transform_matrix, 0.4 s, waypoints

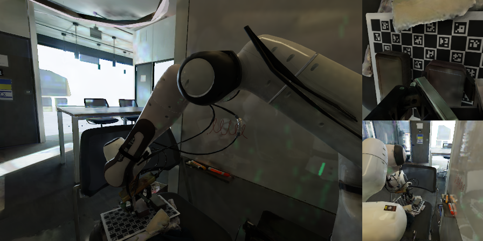R 610 76 28, -17 -29 -94, 11 94 -32, 50. Camera 105 390 535, 68 -72 -16, -72 -69 6
matrix: -0.978 0.115 -0.175 0.610 0.163 0.942 -0.295 0.076 0.131 -0.317 -0.939 0.028; gripper: 0.050

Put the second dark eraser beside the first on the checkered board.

matrix: -0.979 0.110 -0.170 0.609 0.157 0.942 -0.295 0.075 0.127 -0.316 -0.940 0.030; gripper: 0.073
